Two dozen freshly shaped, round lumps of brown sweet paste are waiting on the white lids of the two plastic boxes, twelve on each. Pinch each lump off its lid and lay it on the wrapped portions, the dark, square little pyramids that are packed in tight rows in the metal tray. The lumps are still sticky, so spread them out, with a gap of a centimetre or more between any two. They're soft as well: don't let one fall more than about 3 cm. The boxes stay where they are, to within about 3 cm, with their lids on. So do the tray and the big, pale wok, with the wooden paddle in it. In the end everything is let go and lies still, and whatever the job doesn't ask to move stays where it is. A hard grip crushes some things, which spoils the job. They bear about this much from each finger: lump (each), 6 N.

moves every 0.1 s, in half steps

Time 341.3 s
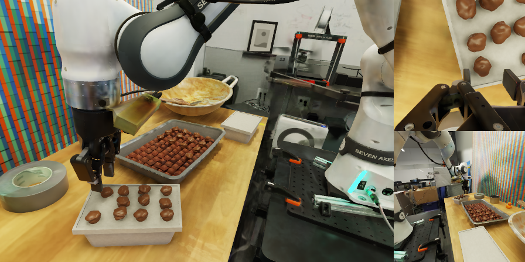C525 R455576341500600500486500401042e555455376

R506500501
R506500501
hold
hold
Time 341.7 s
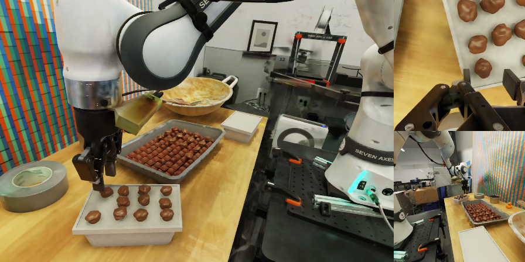C525 R456576341501600500487500401042e556454376

hold
hold
hold
R489516499500502503500
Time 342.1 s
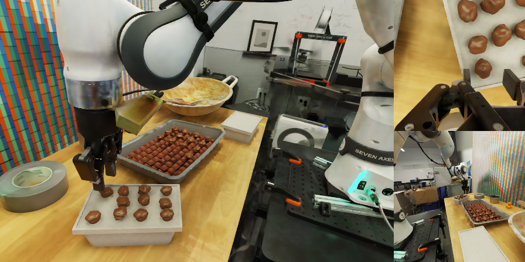C525 R456576341500600500487500401042e556454376

R483530501498502504500
R484542499
R488552497
R496546495499500498500
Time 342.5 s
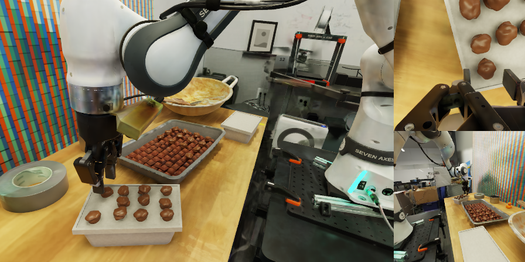C525 R456579342499600499486499401042e555455376

R504536492500500497500
R502524493500500497479
R498516494502500499479
R494512495502500499481
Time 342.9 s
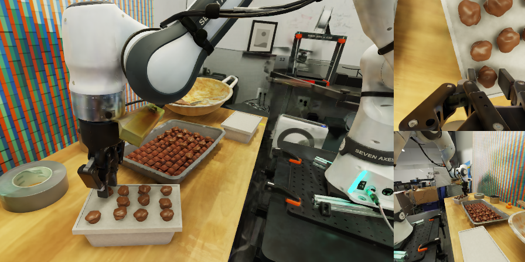C525 R457581341500600499486499401026e554456375

R492512496502500499490
R492512496
R493512498
R493512498
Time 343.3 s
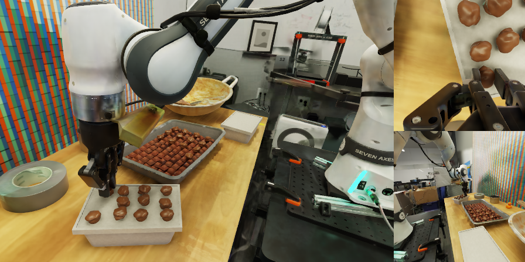C525 R457582341500600500486500401020e554456375

R493510498
R492508499
R493506498
R494504499
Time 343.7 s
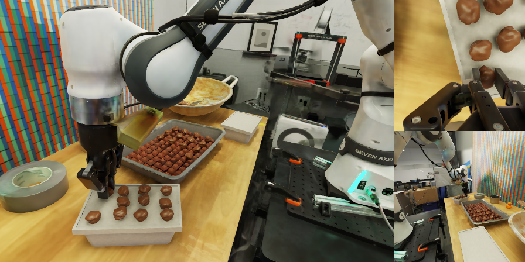C525 R456583341500600500486500401020e554457375

hold
R499486498
R502470499
R502452499
